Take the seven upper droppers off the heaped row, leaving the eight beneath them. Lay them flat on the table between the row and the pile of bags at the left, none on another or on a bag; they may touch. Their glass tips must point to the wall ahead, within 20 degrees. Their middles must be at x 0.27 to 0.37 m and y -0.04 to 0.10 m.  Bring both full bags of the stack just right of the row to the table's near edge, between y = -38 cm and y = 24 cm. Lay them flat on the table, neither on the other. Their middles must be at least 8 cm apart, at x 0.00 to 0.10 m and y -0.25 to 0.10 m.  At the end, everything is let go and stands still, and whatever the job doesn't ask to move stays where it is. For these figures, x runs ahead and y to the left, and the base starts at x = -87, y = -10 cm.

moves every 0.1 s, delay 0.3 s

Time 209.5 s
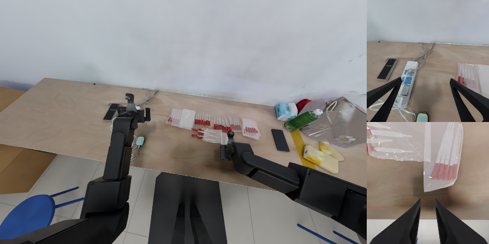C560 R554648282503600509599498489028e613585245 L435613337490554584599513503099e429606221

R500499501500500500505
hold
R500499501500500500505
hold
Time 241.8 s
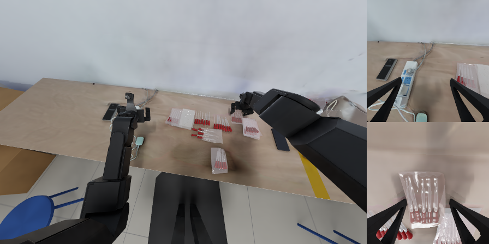C560 R595659359501600499599499485089e583561300 L436612336491554584599513503099e429606221

R501501500500500500494
R500501500500500500494
R500501500500500500489
R500501500500500500489
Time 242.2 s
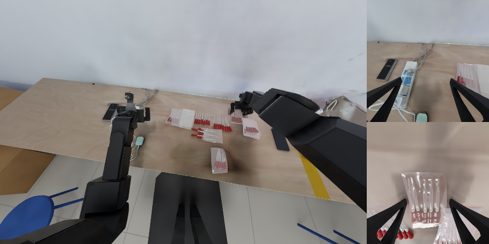C560 R595659359501600499599499485089e582561300 L436612336491554584599513503099e429606221

R500501500500500500489
R500501500500500500489
R500501500500500500489
R500501500500500500489
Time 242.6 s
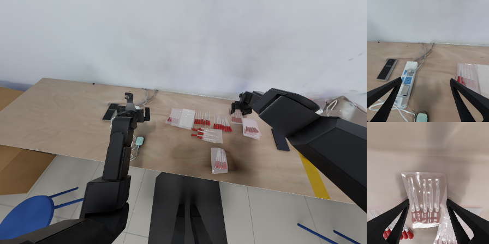C560 R595659359501600499599499485075e582561300 L435612336490554584599513503099e429606221

R500501500500500500489
R500501500500500500494
R500501500500500500494
R500497500500500500494
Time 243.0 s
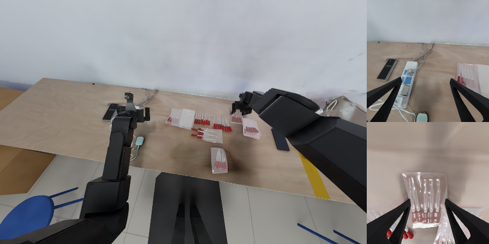C560 R595659359501600499599499485071e582561300 L435612336490554584599513503099e429606221

R499493500500500500504
R498484500
R497476501
R497470501e555508469 L501502497497500500500
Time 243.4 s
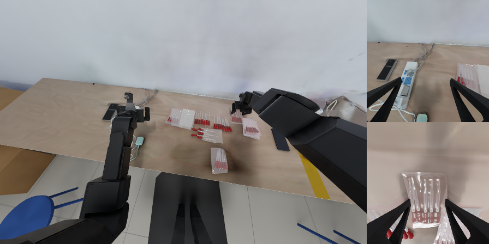C560 R595659359501600499599499485071e582560301 L435611337491553584599513503099e429606221

R502464499498504498500e577516456
R501475498504499503500e581523452 L501502499
R502483490502498502500e558517463 L501503499
R494489494502497503500e534510478 L501504499
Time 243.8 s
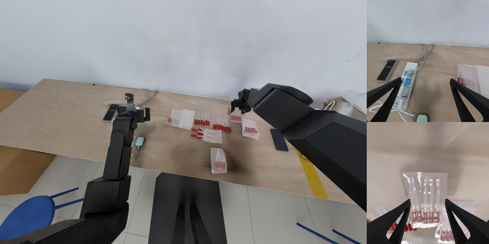C560 R595660361503600497599497484071e581563302 L437618339492553585599513502099e429611223

R488494502503496503500 L501503499
R491500500 L501502499
R495501499 L501502499
R497501498 L501502499
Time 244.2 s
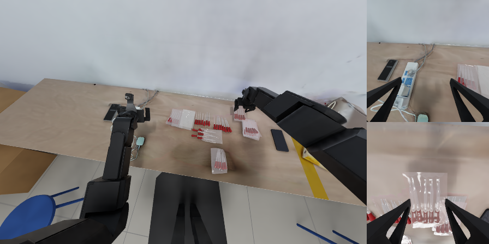C560 R599655359502600499599498484071e598568292 L437618339492553585599513501099e429611223

R497502498 L501502499
R497502498
R498502497
R499502497
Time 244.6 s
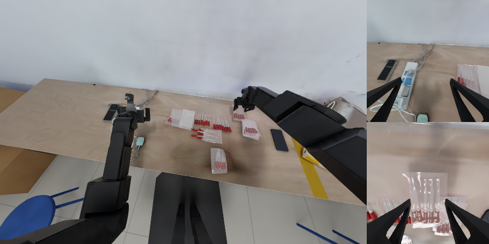C560 R597655360501600499599498484071e598568292 L437618339492553584599513501099e429611223

R500502498
R501500499
hold
hold
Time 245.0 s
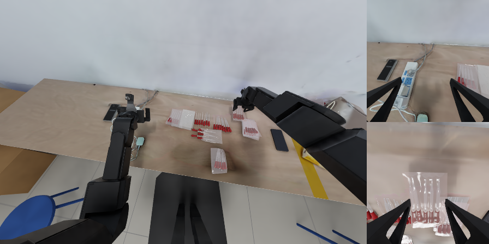C560 R596655359501600499599499485071e598569291 L437618339492553584599513501099e429611223

R500500494
R499500489
R495499477
R501497469
R496496459
R488495453
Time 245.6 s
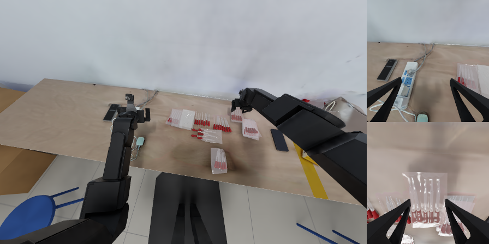C560 R593656356501600499599499485071e600571288 L437619339492553584599513501099e429611223

R483494449501496502500
R483494448501496502500
R486493449502497501500
R487494448501497501500
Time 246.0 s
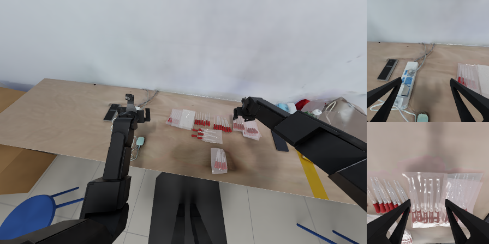C560 R592657338502600498599498483071e612576272 L437619339492553584599513501099e429611223

R487494447501497501500
R488494447
R487494446
R487494447501497500500
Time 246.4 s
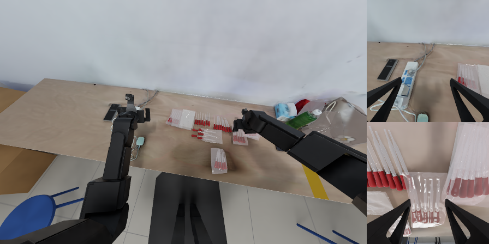C560 R587657317501600498599499485071e620578257 L437619339492553584599513501099e429611223

R487497447501497501500
R488501446e507501464
R491510452e501505468
R492516460
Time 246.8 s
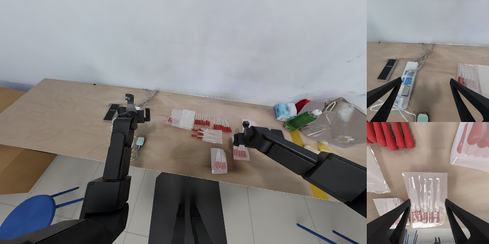C560 R582657295501600499599499486071e625579243 L437619339492553584599513501099e429611223

R496515476
R497513484
R497511494
R499510497
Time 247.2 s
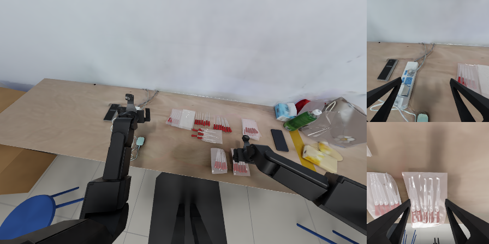C560 R579662277501600499599499487071e626581232 L437619339492553584599513501099e429611223

R502507499
R502503498
hold
hold
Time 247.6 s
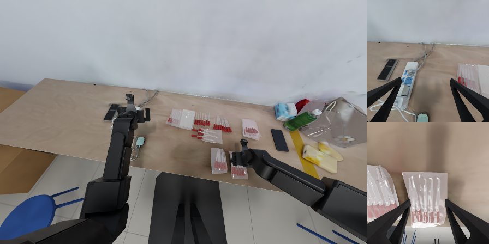C560 R577665275500600500599500488071e625582230 L437619339492553584599513501099e429611223

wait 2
R501501499499500500524
R501501499499500500524
R501500500500500499517
R500499500500500500504
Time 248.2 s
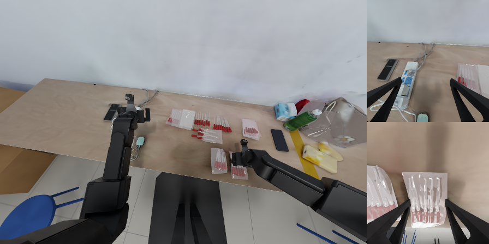C560 R578666275500600500599500488074e625582230 L437619339492553584599513501099e429611223

hold
hold
hold
hold
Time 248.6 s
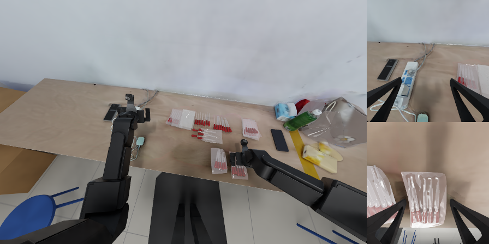C560 R578666275501600500599499487091e625582229 L437619339492553584599513501099e429611223

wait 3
R500493501
R500486501
R499471502505499499500
R501459504510499499500
R500452500514499499500
R499451499517499499500
R494451498517498500500
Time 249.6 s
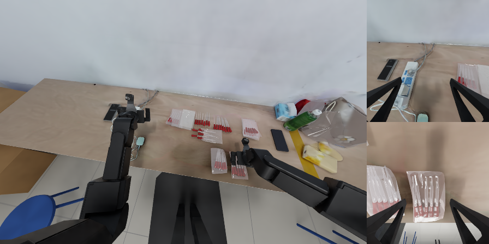C560 R577660275502600503599499487092e626581229 L437619339492553584599513501099e429611223

R497452499517499499500
R497464499512499500500
R498475499508499501500
R501486501504499500500e502496492
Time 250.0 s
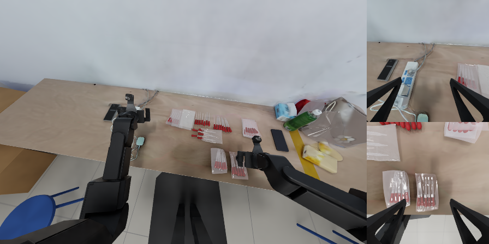C560 R578642276506596527599498487092e631575223 L437619339492553584599513501099e429611223

R502493499
R502497500
R501498500
R501498500
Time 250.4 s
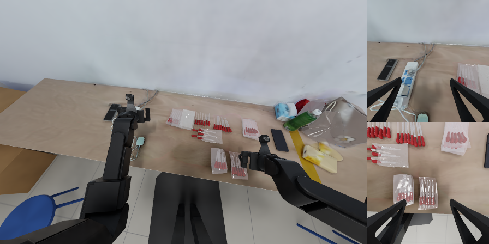C560 R577634276505593536599499488092e632572220 L437619339492553584599513501099e429611223

R501498500
hold
hold
hold
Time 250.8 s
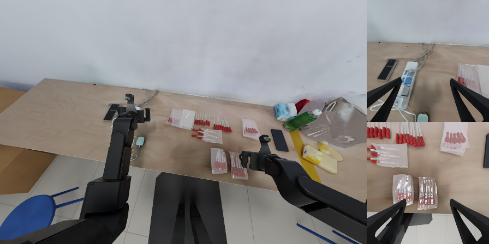C560 R578634276505593536599499488092e632572220 L437619339492553584599513501099e429611223

hold
hold
hold
hold
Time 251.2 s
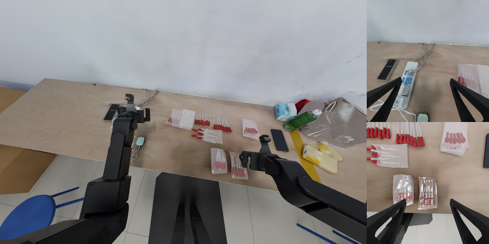C560 R578634276505593536599499488092e632572220 L437619339492553584599513501099e429611223

hold
hold
hold
hold
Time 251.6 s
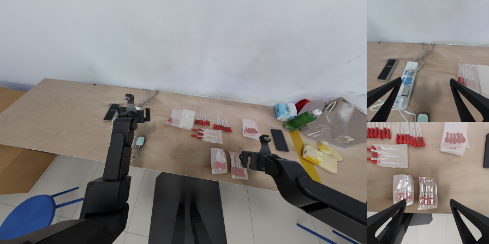C560 R578634276505593536599499488092e632572220 L437619339492553584599513501099e429611223

done
